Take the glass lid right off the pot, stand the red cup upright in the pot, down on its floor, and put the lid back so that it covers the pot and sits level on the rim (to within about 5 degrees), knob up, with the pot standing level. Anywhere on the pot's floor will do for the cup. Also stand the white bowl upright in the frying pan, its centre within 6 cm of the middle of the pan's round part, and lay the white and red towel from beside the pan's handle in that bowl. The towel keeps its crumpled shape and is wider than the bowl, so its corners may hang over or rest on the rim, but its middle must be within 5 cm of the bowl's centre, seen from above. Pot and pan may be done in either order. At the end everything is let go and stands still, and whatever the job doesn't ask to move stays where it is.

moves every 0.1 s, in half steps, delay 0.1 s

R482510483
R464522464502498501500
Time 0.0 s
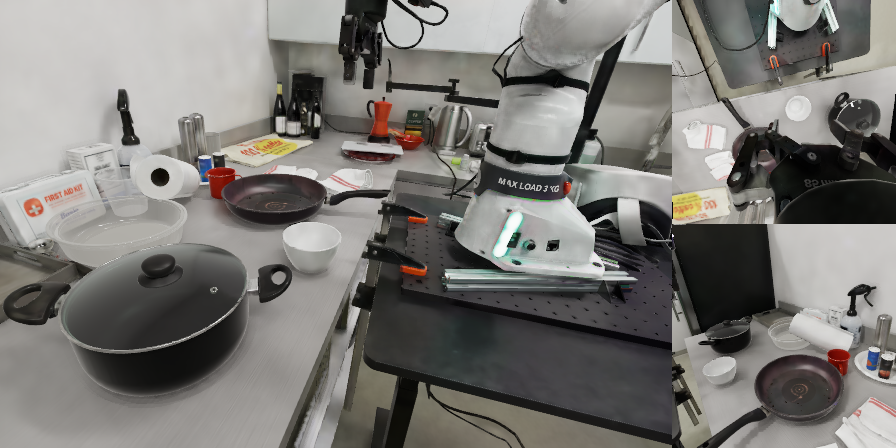C527 R510514417500599487454489412088e607409368

R432540434504496501500
R406554410
R392564395505498498500
R387570391505498498500
R385572392505498498500
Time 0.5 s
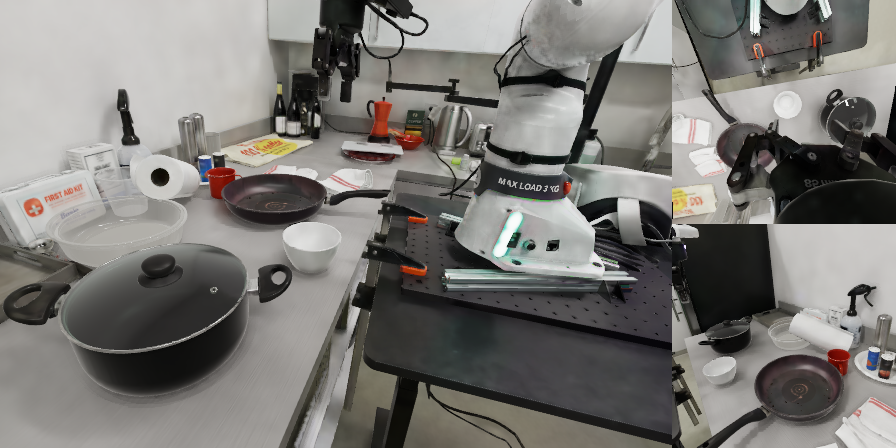C527 R497521404499599490458491410088e599406372

R382570396505498498500
R377568396505498498500
R373568395503498497500
R372570394503498497500
R370572392501498496500
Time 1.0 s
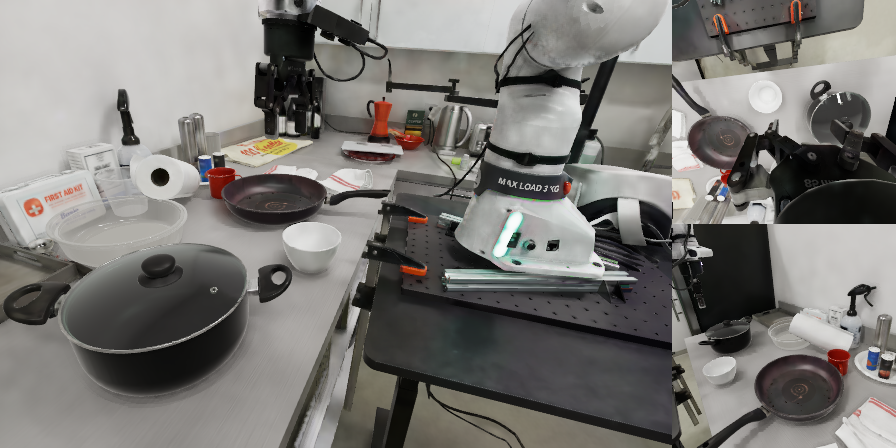C527 R478533384499600495462495408088e576402376

R368572391503498497500
R368574393
R367578395505498498500
R369582395507496498500
R373592401506496500500
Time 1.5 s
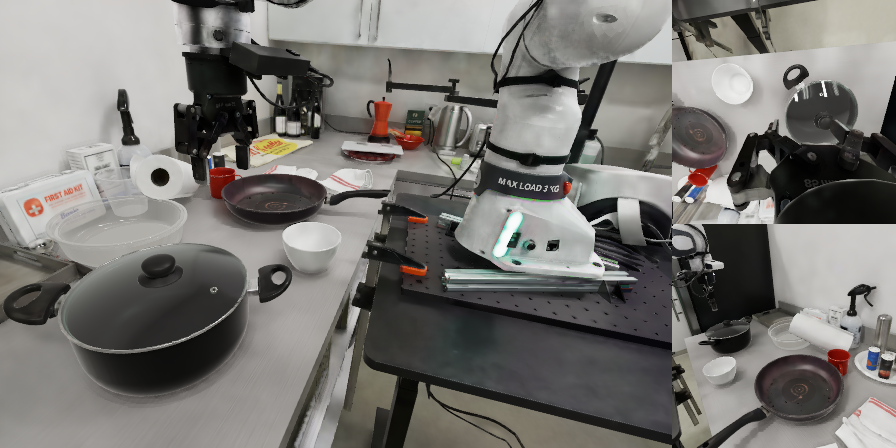C527 R458545364500600497465497406088e548406376

R378600405
R404598429
R426592451
R448564478
R464534494
